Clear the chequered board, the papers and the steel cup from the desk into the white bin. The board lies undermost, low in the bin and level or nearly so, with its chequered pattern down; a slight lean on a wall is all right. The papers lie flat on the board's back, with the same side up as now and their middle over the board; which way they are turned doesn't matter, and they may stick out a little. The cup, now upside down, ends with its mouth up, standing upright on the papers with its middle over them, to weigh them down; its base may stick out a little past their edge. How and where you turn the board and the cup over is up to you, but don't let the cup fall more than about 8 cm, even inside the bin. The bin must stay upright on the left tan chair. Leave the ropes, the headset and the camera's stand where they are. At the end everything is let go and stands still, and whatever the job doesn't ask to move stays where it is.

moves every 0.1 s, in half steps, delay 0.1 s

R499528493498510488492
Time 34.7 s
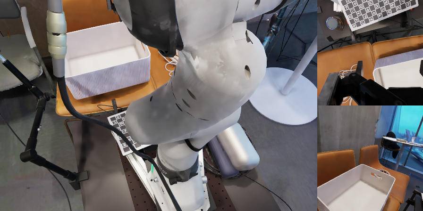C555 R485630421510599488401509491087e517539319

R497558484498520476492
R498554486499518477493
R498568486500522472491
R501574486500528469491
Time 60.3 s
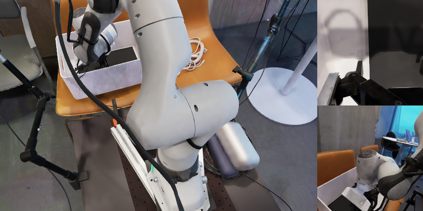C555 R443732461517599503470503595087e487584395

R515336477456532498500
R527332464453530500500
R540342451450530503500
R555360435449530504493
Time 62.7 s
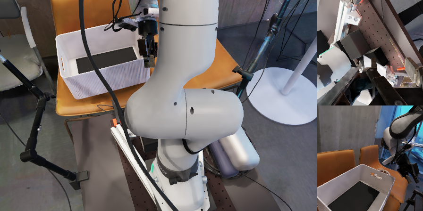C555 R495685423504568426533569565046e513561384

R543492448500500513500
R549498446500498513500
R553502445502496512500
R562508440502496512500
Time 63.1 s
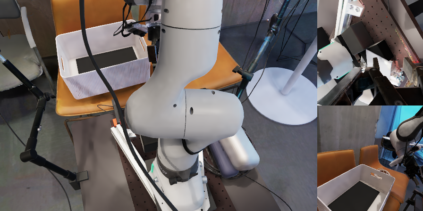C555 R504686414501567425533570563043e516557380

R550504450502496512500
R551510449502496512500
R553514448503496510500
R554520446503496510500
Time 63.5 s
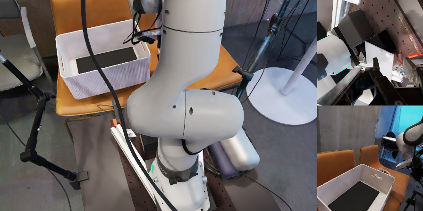C555 R512689408501567425533570563043e518555377

R545514454502496509500
R535518460502496509500
R525518468502496509500
R519518473502496509500
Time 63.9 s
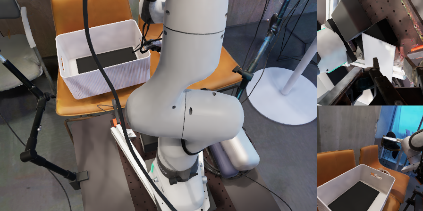C555 R519693401501567426533570563043e520554376

R518516477501496510500
R514514483501496510500
R512512487501496510500
R509512489501496510500
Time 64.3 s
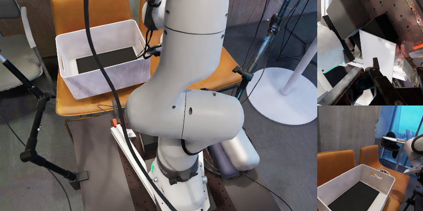C555 R522696398501567426533570564043e521554376

R508512491501496510500
R508512491501496510500
R508514491501496510500
R506510495501496510500
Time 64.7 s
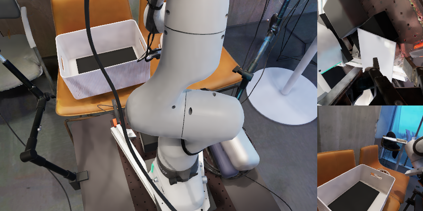C555 R523698396501568426533569564043e521554376

R503506497499496511500
R503504500498496510500
R501502502499496508500
R500502503499496508500
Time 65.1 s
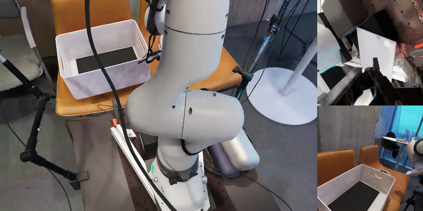C555 R524699395501568426532569564043e522554376

R500502503499496508500
R500502503499498508500
R498502504500500506500
R495502504
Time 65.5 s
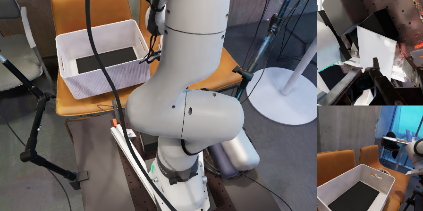C555 R525699395501568426529570565043e522554376

R494500505
R491500505
R493498504
R494498502
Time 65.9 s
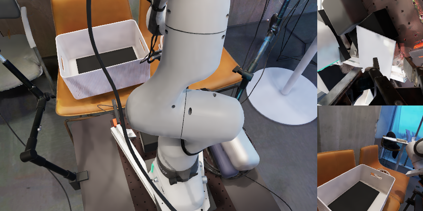C555 R524699395500568426528571565043e522554376

R497498500
hold
hold
hold
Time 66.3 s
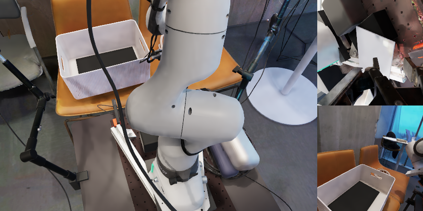C555 R524699396500568427528570565043e522555376

hold
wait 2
R499516483499498498500
R500530469
R500534466
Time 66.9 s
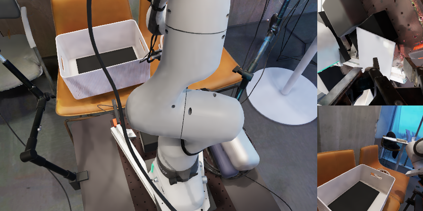C555 R524700395499567426528571564043e522555377

R500538463
R503536466
R505532469502496496500
R506522476
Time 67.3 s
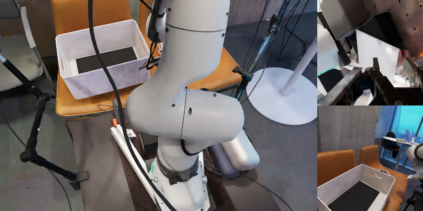C555 R523705390499566425528572563043e523556379

R508518478503498495500
R509514479503498495500
R509514479503498495500
R508514478503498495500
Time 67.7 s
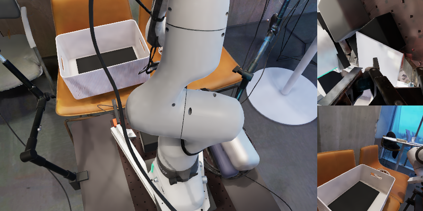C555 R523707387499566425528573563043e523557380

R510512481505498493500
R510512481505496493500
R510510484503496495500
R510508487503496495460
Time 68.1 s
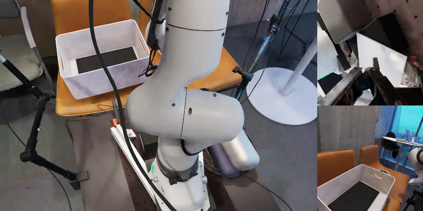C555 R522708385499566425528573563043e523557380

R511506491505496496460
R510506494506496495461
R510504494506496495471
R512504493503496495478
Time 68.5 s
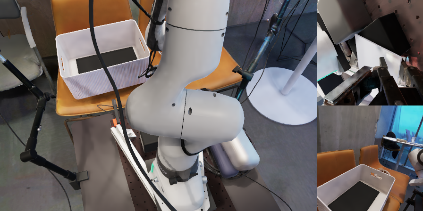C555 R522708385498566425528573563022e523557380

R512504493503496495478
R510504494503496495478
R510504494503496495490
R510504494505496496490
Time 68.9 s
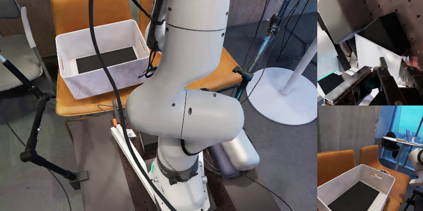C555 R522708384499566425528572563022e523557379

R510506497505496496490
R510506497
R510506497
R509506498
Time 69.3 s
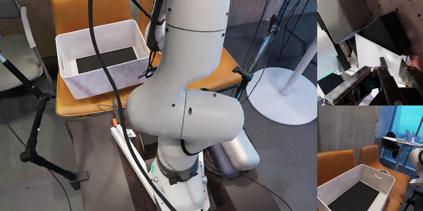C555 R522708384499566425528572564022e523556379

R509508498
R509508498
R509508498
R509508498
R509508498
R509508498
R509508498
R509508498
R509508498
R509508498
R509508498
R505476490
R501444483
R493412467502496496490
R483386452500492497480
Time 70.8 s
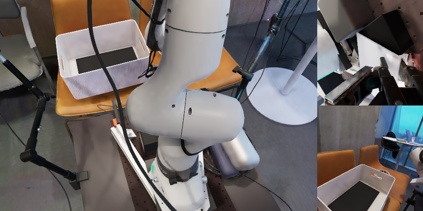C555 R523706383500567426528571564019e522554376

R479362468500476497483
R477348488500462497487
R477340517500450497492
R476338533500442500500
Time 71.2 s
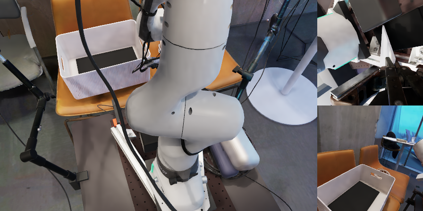C555 R521689380509566426523571566004e518546362

R473342546498440501500
R470348557497440503500
R461356569496442501497
R455362577494442502497
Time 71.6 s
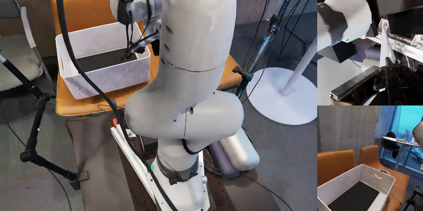C555 R516669387531567433504570571003e513541347

R447372586493442501497
R441380591490442501497
R441400589490446501497
R442416583490452501497
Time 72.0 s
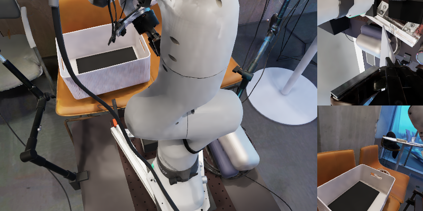C555 R509652399550567445484569571003e510540343

R446432579487458500497
R446446579486460499497
R443454582486462499497
R439458583486462499497
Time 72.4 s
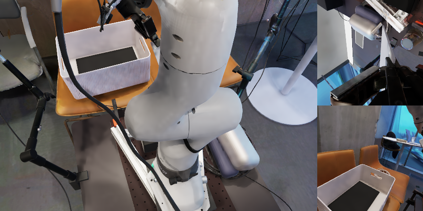C555 R502642410562567458469569566003e508541345

R436464583486462499497
R433468585487462498497
R433472582487462498497
R432478584487462498497
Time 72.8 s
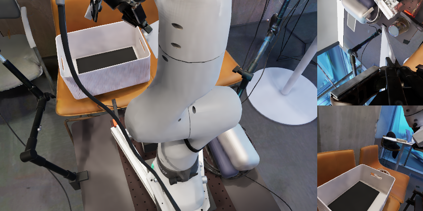C555 R494639422569566471458570558003e505543352

R432486584486462496497
R433490582486464496497
R433500582486464496497
R433506582486464496497
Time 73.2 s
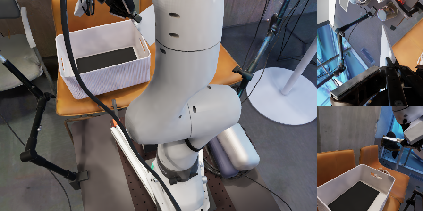C555 R485638435575565486447571547003e501546359

R433512582489464496497
R432522581489462496497
R432532581490462498497
R434538580490462498497
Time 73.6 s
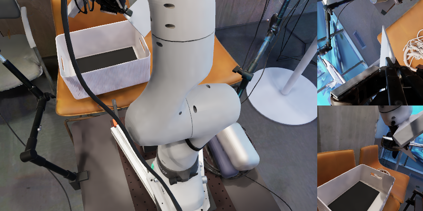C555 R476641447578563500441573535003e497551366

R437546574490462498497
R438552573490462498497
R443556569490462498497
R445562565490462498497
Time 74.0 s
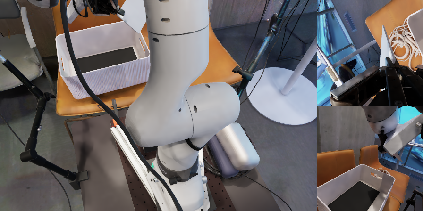C555 R468648457577562515436574523003e494555372

R449568561490462498497
R451570557492462496497
R457578552492474496497
R464582544493484495497
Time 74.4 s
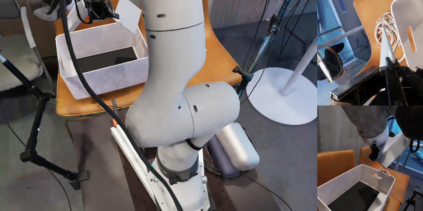C555 R462659465573562527433574510003e491560377

R467586541493492495497e456564547
R471568537495496497497
R474572535
R476576533
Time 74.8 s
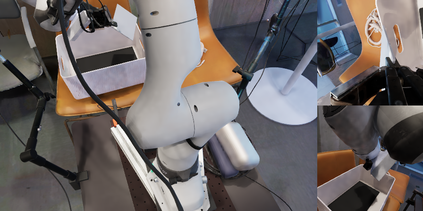C555 R459670468572563529433574506003e488565382

R477582532
R482572528
R485568523
R487558519
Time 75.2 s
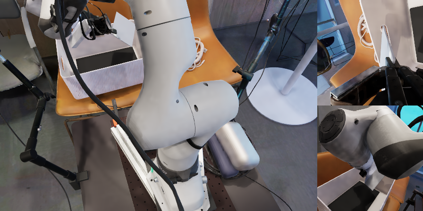C555 R457681471572563529433574504003e485572386

R489550517
R490542516
R492534515
R492528515
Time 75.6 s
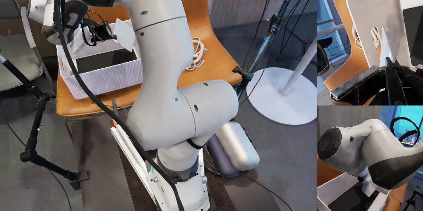C555 R456689472572563528433574504003e483577389

R493522514
R493520514
R495520512
R495520512
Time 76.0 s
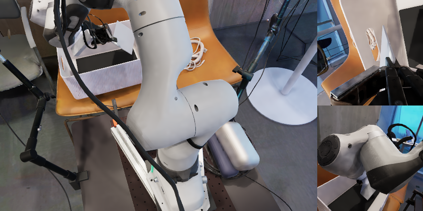C555 R456693472572563528433574504003e482580390

R495516512
R495512512
R495506510
R495502510
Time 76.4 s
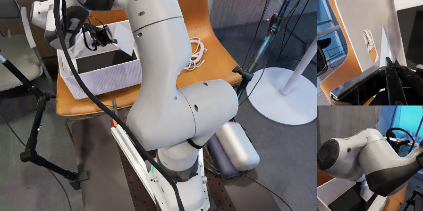C555 R456695472572563528433574504003e481581391

R495500510
R496500511
R496500508
R498502504
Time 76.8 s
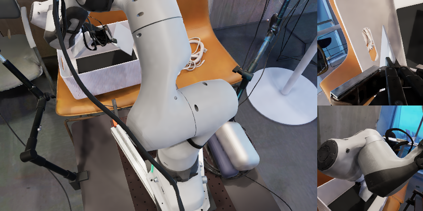C555 R455695473572563529433575505003e481582391

hold
R503498497
R505496496
R505496496
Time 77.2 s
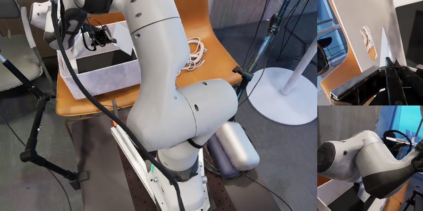C555 R455696474573562529434575505003e480583391

R503496497
R502498496
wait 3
R496528493498502501497
R491558489497502503497
R491562489
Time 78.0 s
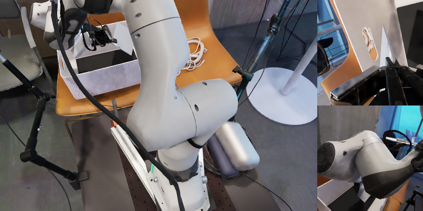C555 R455696474573562528435575505003e479584391

R485580489497504505497
R482592491498506507497
R482578497499506508497
R480584498499506508497
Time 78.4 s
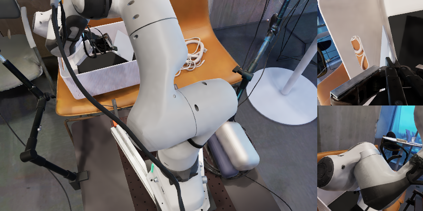C555 R454706471574562526435576504003e478589393

R480588498499506508497
R480580501501504510497
R480572504502504512497
R475562508504504523514
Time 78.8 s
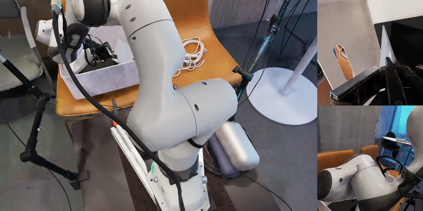C555 R453716469573564524433574504003e476596395

R469556510506504532500
R469552510507504536500
R477552507504504536493
R487542498502504527490
